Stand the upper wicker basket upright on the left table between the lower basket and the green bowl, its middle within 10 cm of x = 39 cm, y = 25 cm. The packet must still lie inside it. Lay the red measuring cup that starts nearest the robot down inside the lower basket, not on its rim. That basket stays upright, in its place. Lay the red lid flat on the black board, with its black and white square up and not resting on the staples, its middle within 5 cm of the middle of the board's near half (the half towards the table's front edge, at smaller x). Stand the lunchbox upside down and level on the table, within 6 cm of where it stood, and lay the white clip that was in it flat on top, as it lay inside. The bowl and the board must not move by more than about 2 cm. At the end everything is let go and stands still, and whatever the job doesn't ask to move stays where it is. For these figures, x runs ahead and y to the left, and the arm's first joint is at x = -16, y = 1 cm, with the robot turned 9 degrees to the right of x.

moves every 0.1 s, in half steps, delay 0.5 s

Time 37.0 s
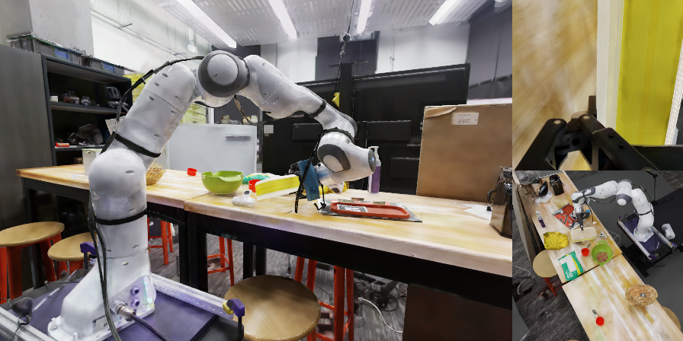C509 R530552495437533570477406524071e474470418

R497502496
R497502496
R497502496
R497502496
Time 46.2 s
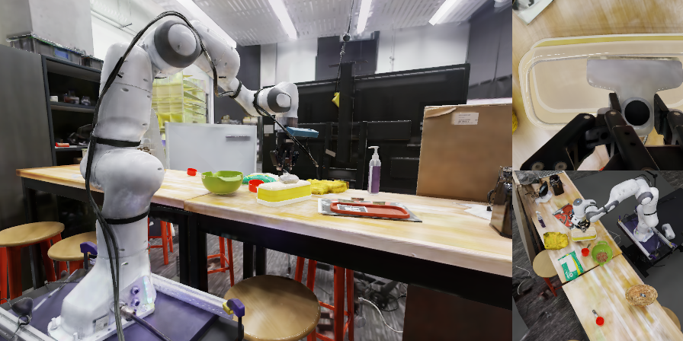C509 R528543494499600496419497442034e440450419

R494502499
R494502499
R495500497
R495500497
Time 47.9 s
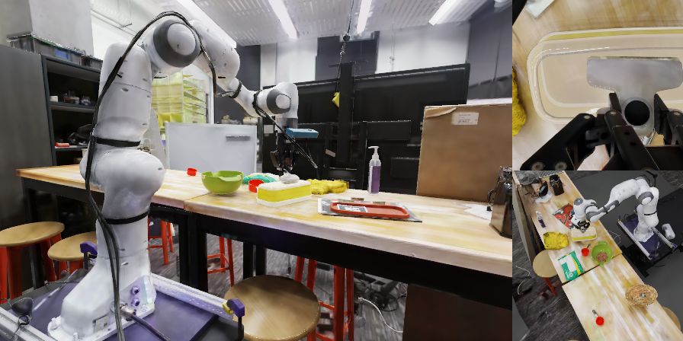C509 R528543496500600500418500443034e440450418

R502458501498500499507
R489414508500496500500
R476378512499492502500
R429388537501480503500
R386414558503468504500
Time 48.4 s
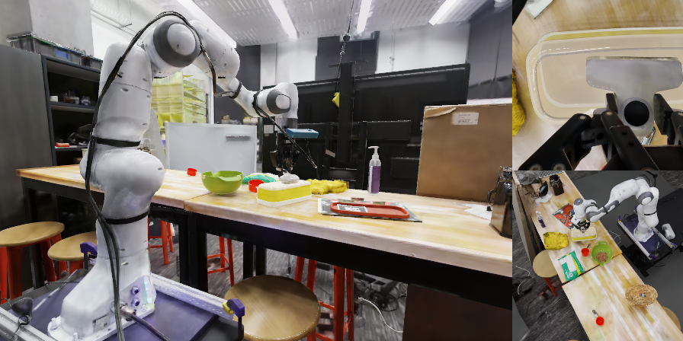C509 R528543496500600500418500443046e440450418

R351452573503458506500
R335478578503454506500
R330494576505454507500
R331498572507454508500
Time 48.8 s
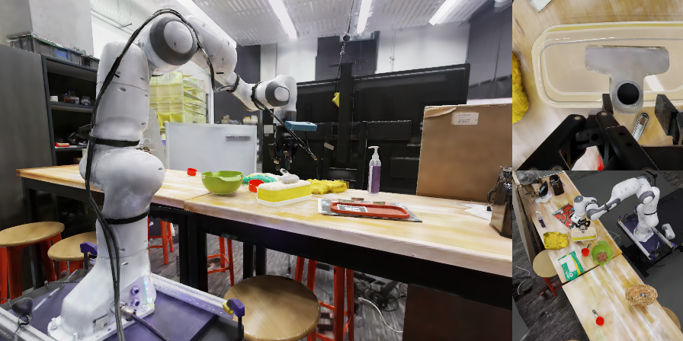C509 R524532498499600502420500440047e437449416

R334496571507454508500
R338494573510454507500
R340494577511454506500
R341496579511454506500
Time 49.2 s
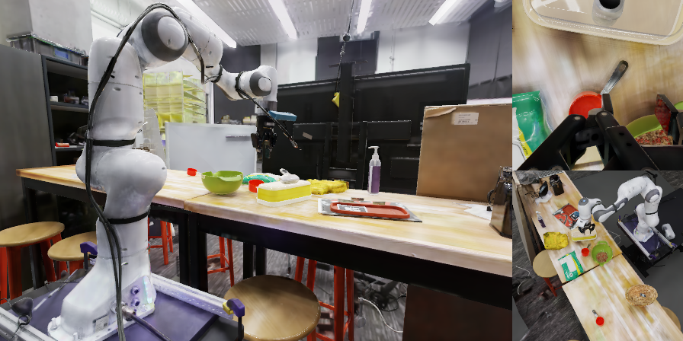C509 R500526511496600504435501424047e431447413

R341496584511454506500
R342496587511454506500
R345498590512452506500
R346500596512452506500
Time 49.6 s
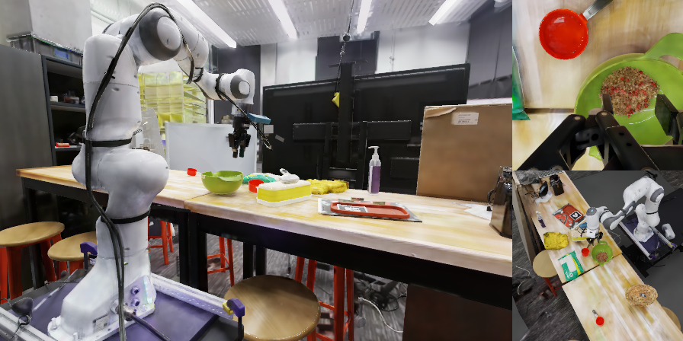C509 R477526521491599505452500412047e427446412

R347500603512454506500
R348498610510454507500
R346496614510454507500
R344496617509452509500
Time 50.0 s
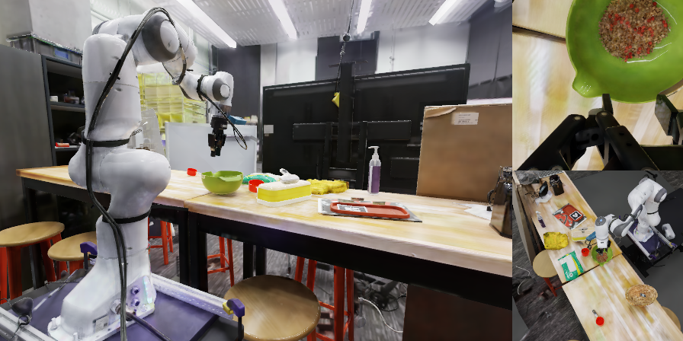C509 R447526533486599507477503403047e424446414

R343498619511452510500
R341498618511452510500
R340498620509454509500
R339498619509454509500
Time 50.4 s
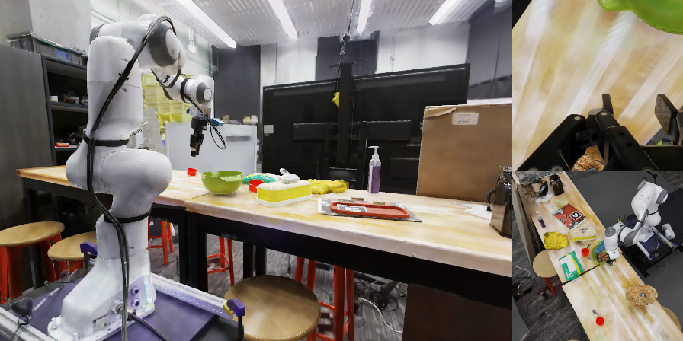C509 R424526542482598508498507400047e422447419

R348498614507456508500
R360500608505456507500
R386500596503462506500
R407500587503468504500
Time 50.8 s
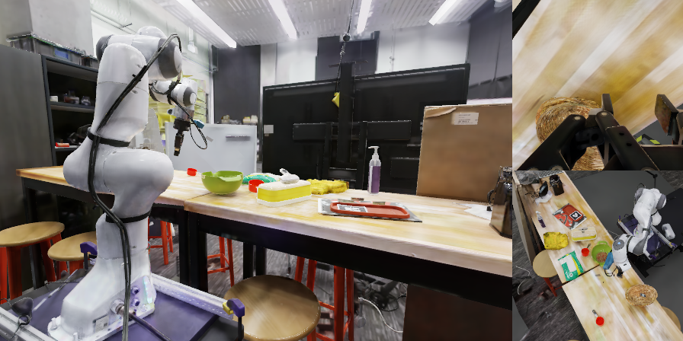C509 R396526556476597507524513404047e419452432

R438500571501476503500
R459500557501482503500
R482498543499488502500
R499498531500494500500
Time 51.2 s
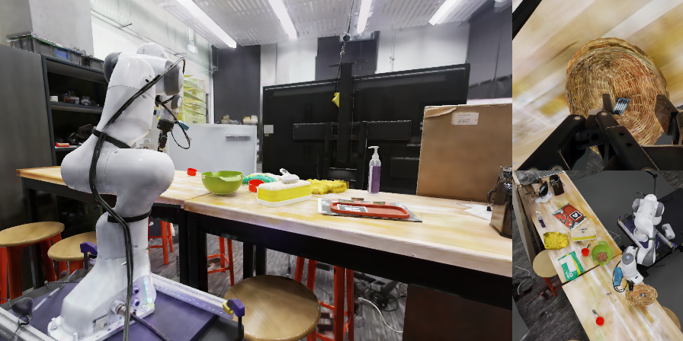C509 R371526568471595506543519412047e415461446

R509496523
R511498517
R511498513
R510500512
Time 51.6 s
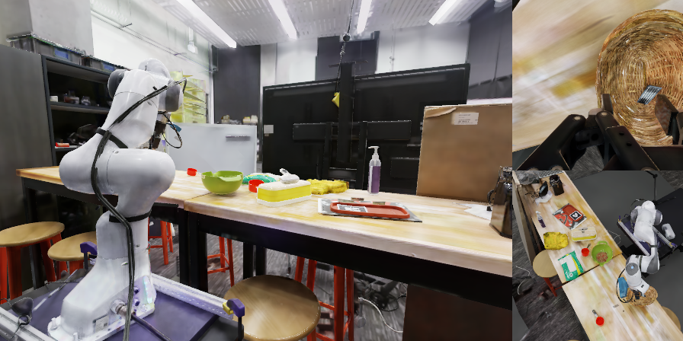C509 R361526574469595504551521417047e412469455

R509498514
R506492514
R503488511
R503486506
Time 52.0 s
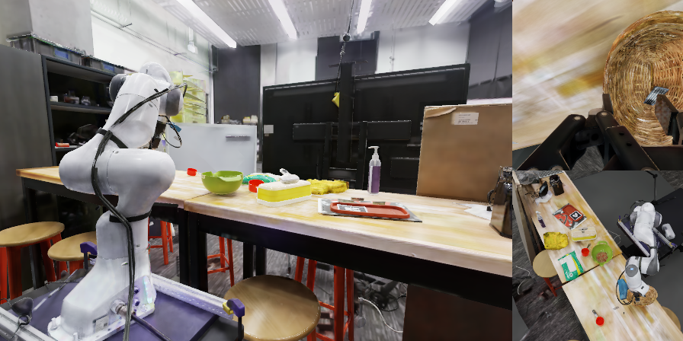C509 R361526576468595504552521417047e411472458

R502490501
R501494498
hold
R499502497
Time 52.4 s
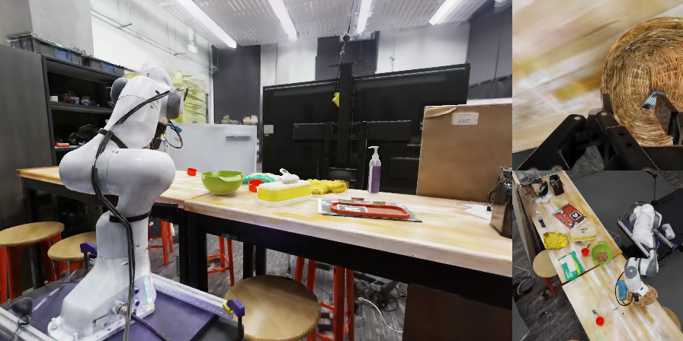C509 R362527578469595503553520417047e411474459

R500502496
R502502496
R502502496
R502502496
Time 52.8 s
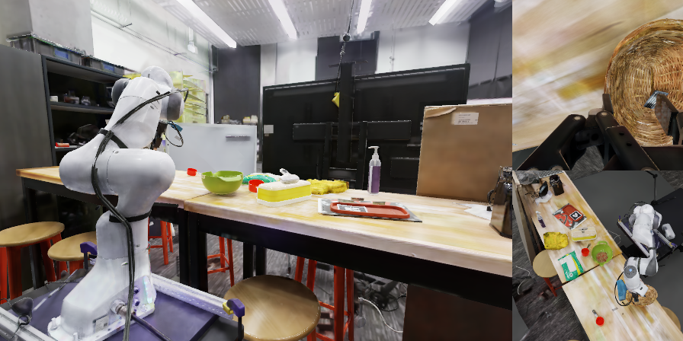C509 R362526578469595504553521418047e411475460

R502502496
R502502496
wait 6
R484512501
R470528502500498500500
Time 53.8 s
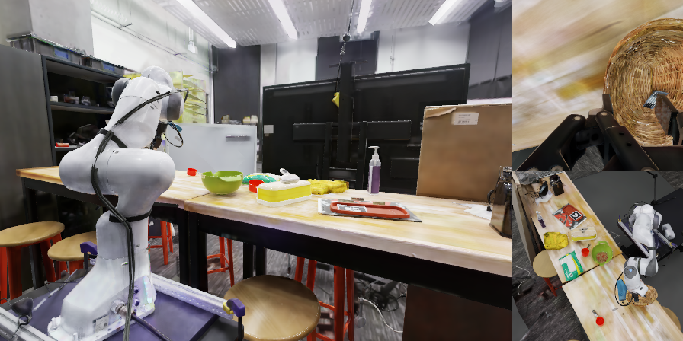C509 R362526578469595503553520418047e411475460

R441560505
R417584513502496501500
R416598519
R427602523
R449584523
R468564522504506502500
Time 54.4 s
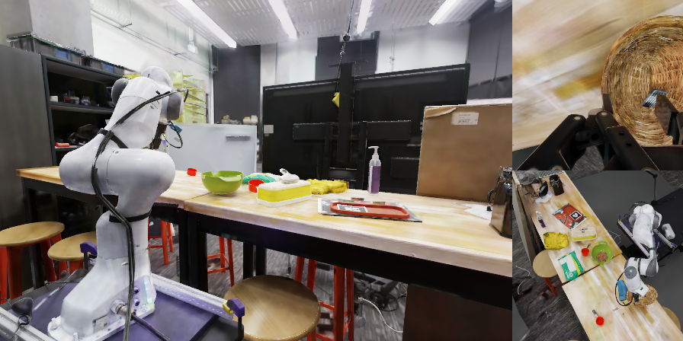C509 R360529577469595502554519418047e410475460

R480536521504506500500
R486516518504506500500
R486506518504506500500
R487504516504506502500
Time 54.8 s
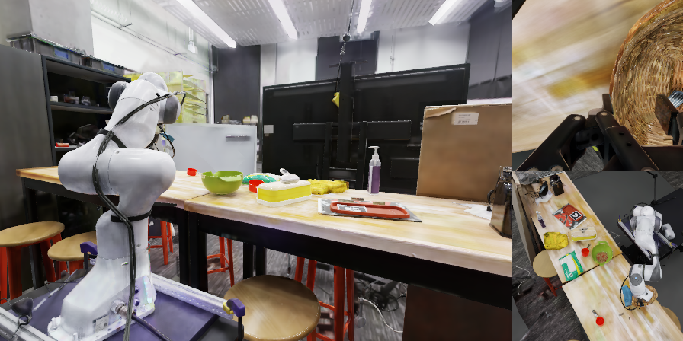C509 R349543576469595500557519420047e407478462

R487504516504506502500
R487504516504506502500
R489504512
R493506510
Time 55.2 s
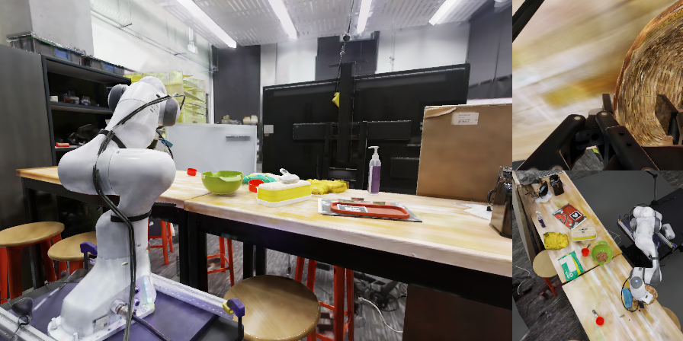C509 R348547577469595501557519420047e407479463

R496506507
R499504506
R500500504
hold
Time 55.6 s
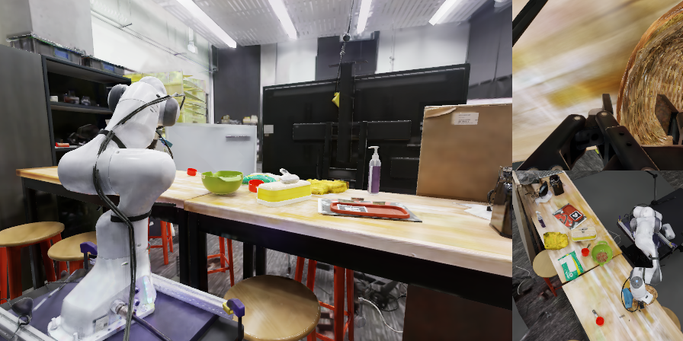C509 R347546578469595502555520419047e406479463

R501496503
R501496503
hold
hold
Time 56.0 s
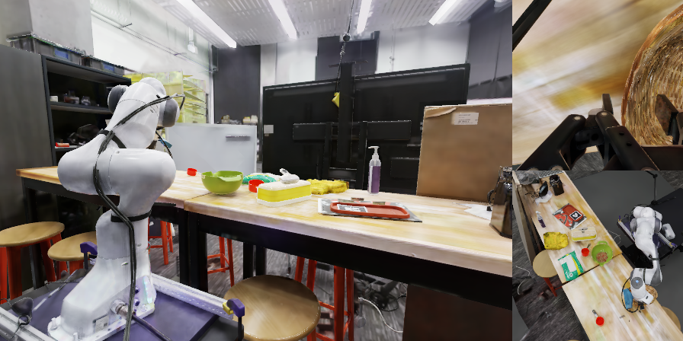C509 R347548579469595503554520419047e406480463

hold
hold
hold
hold
hold
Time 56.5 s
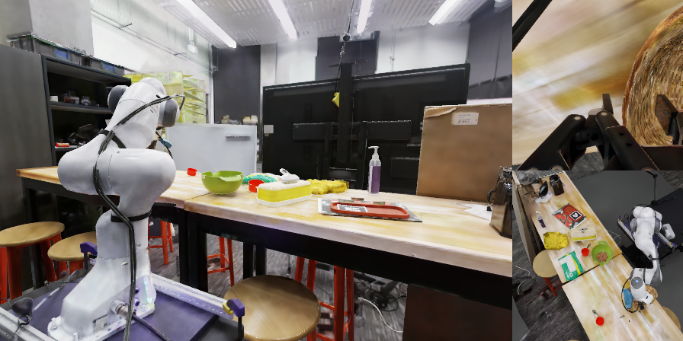C509 R347547579468595503554521419047e406480463

hold
R499500497498500499460
R499500497498500499460
R499500497498500499460
R502500496498500499466
R502500496498500499475
R502498496498500499484
R503500499500500500490
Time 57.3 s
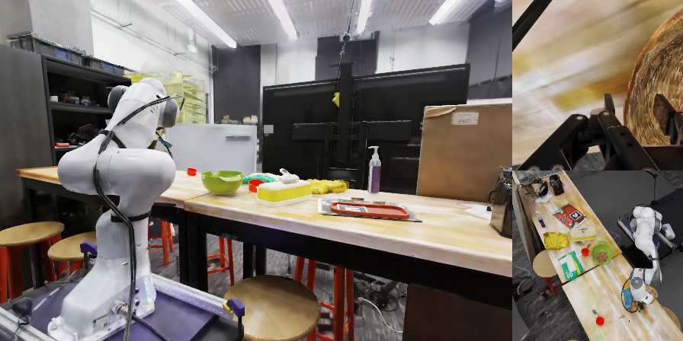C509 R347547579468595503554521419039e406480463

R501502498500500500490
R503482495500500500491
R506462489
R513422480
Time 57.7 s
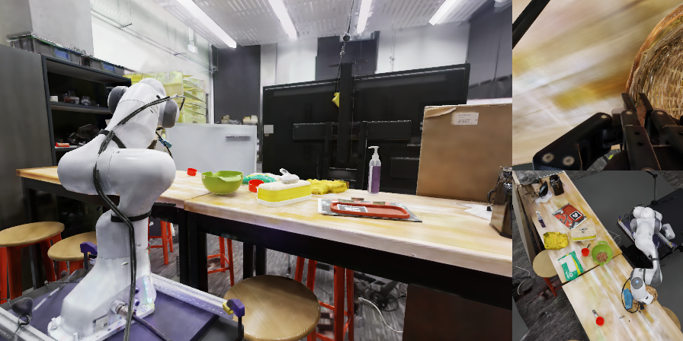C509 R346547579468595503554521419010e406480463

R518388469501500498491
R536354462505500496492
R553336460505500494494
R591354451495516493500
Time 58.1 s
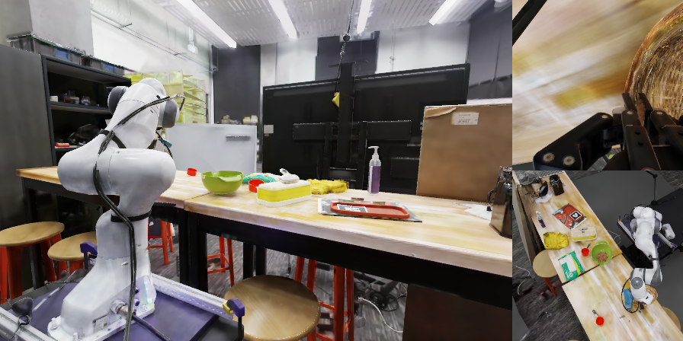C509 R347546579468595503554520418009e406480463

R623380442484530492500
R650434438468548492500
R658478436457560496500
R655508437453568500497
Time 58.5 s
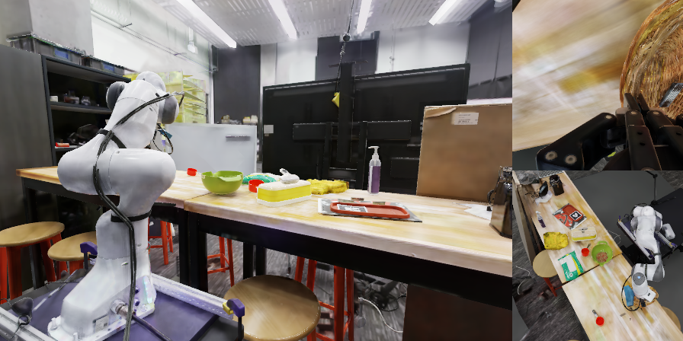C509 R350529576470595504555521419003e407475460

R649522436449572503497
R645524434449572503497
R642522432449574503497
R636532434451572504497
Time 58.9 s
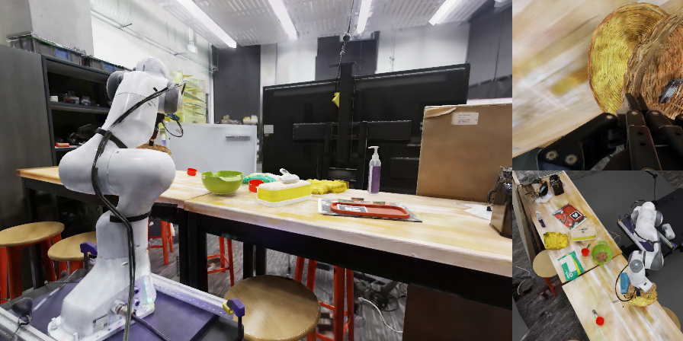C509 R371515569477597498538507408003e412470456

R633542436451572504497
R604580448459560506497
R579612458465548507497
R535628471477530506497
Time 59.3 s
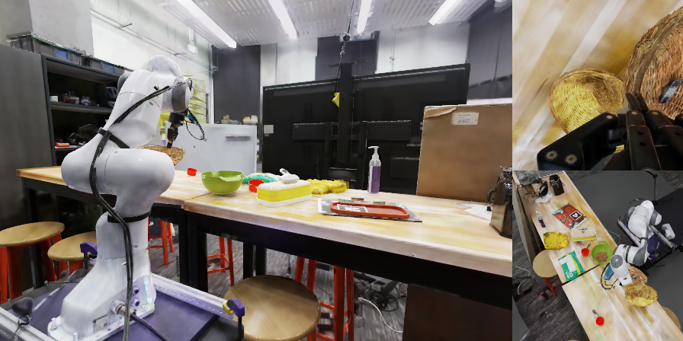C509 R393518561476596484506485401003e419469456

R506632485487518507497
R487610495497510505497
R484588496502508505497
R486562497504506505497
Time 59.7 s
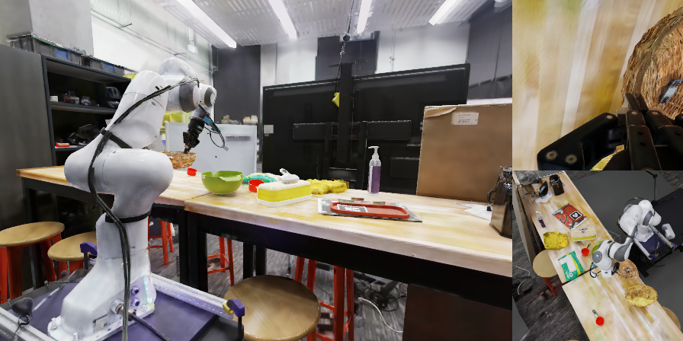C509 R417529552469590470470460413003e427471456

R489544499506504505497
R491524500506504505497
R491512500506502505497
R493504501506502505497
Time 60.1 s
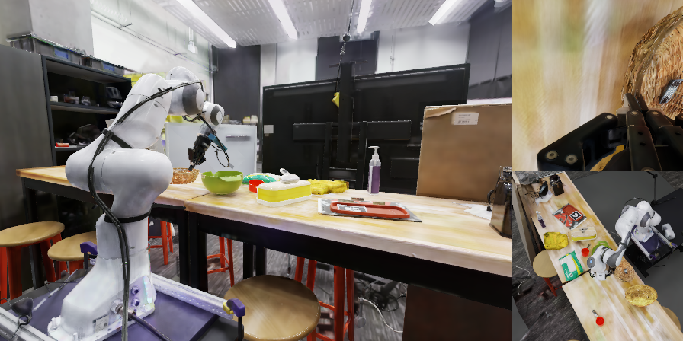C509 R419548551467587464465454419003e429473458

R493506501506502505497
R493506501506502505497
R493506501506502505497
R494504499506502505497
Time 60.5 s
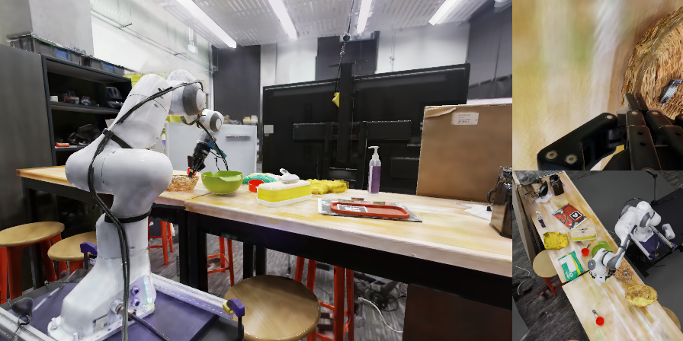C509 R419553550466587464464453419003e429473458

R497504496
R498502495
R500500496
R500500496
hold
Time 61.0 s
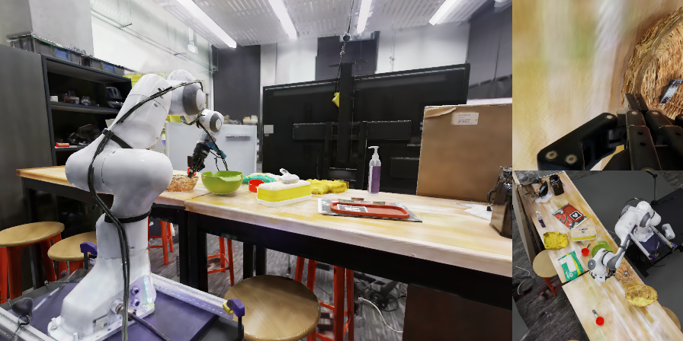C509 R418553551465587466465454419003e429473458

hold
hold
hold
hold
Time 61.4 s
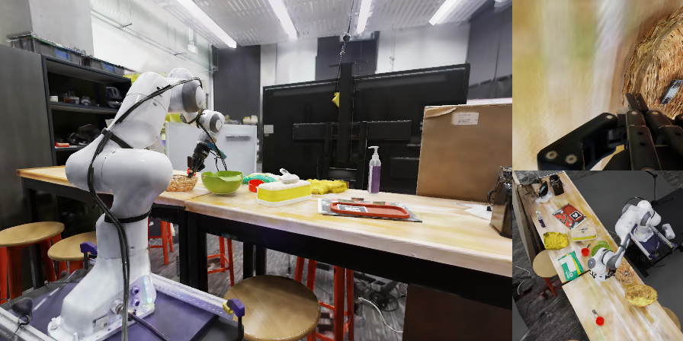C509 R418554551464587468464455418003e429471456

R500498500498498499527
R500498500498498499527
R505480503498500499525
R510460507498500499516
R523424512501500498508
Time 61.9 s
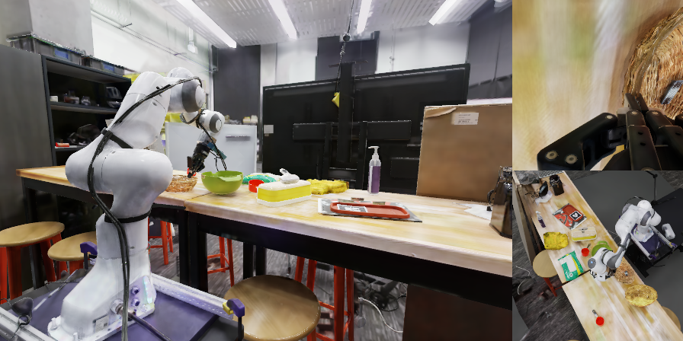C509 R418554550464587468465455418003e429471456

R537392515
R581390504510500494500
R618400494518498487500
R650422477524498483500
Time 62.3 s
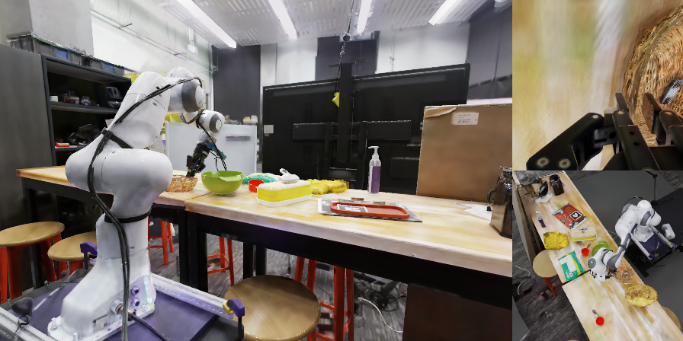C509 R418553550464587468465455418026e429471456

R663434465528496481500
R667450461531496480500
R666462458533496481500
R666476458533496479500
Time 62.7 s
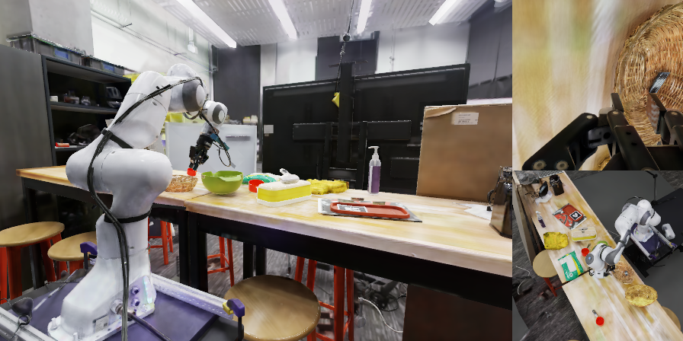C509 R424541552464589472465459416030e431470455

R665484460533496479500
R664494462533496479500
R663500465533496479500
R662510470531496480500
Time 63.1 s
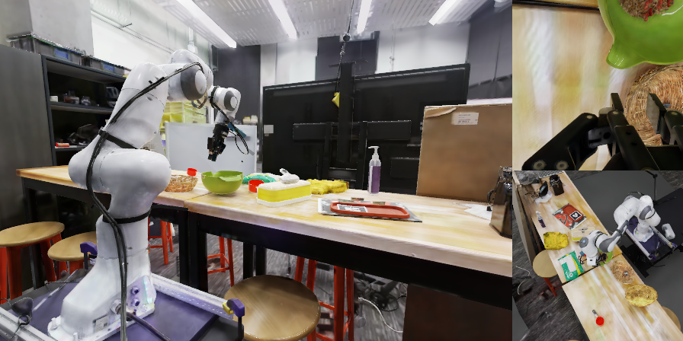C509 R449531550472595485463475411030e434463446

R660516471531496480500
R624554479524498483500
R585588488519498490500
R538612497512498495500
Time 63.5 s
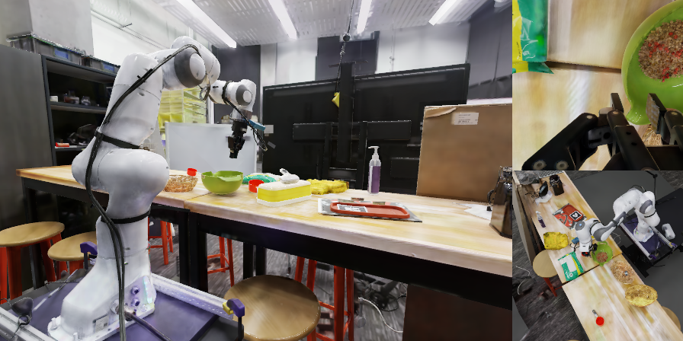C509 R479529545482598504463497407030e437456435

R509620505507498499500
R500606509
R498590512
R499566515
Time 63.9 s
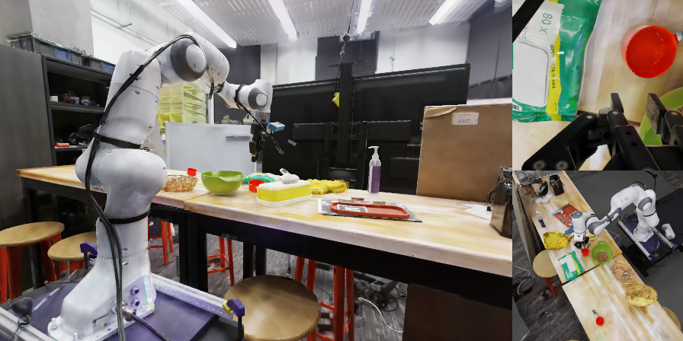C509 R501535540491598517464513407030e440455431

R498548517
R497526519
R497512519
R499502520
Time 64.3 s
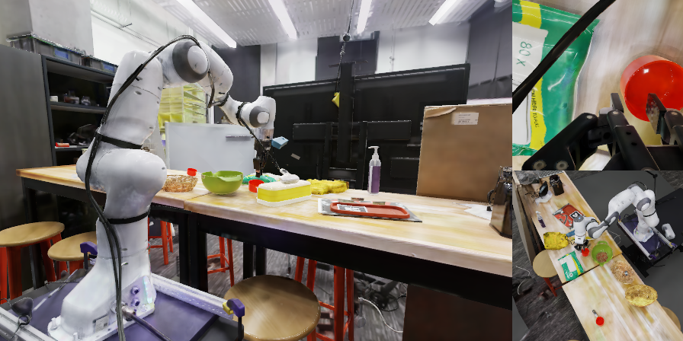C509 R503553539492598518465514407030e441456432

R499498520
R499498520
R500498518
R501500516
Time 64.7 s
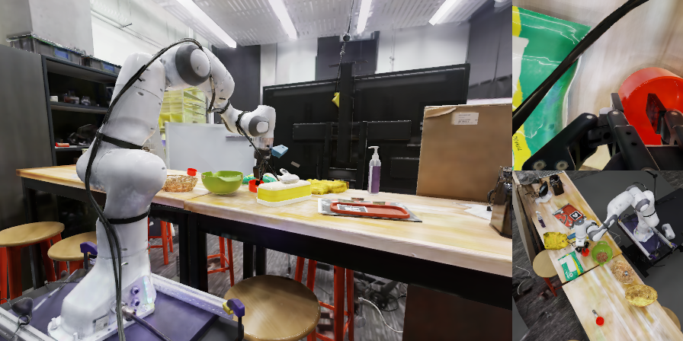C509 R503559538492598518465514407030e442457434

R501500512
R503502508
R503500506
R504500505
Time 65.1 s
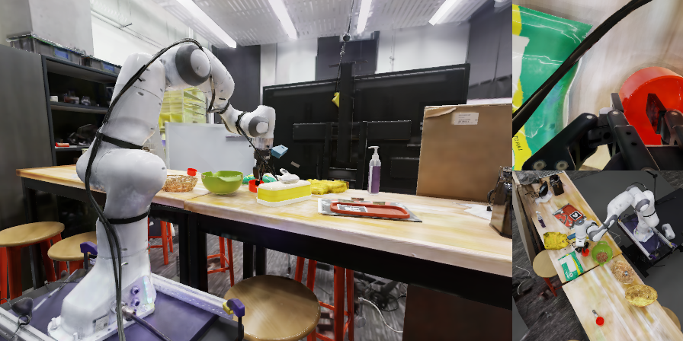C509 R502559539492598519465515408030e442457434

R504500505
hold
hold
hold
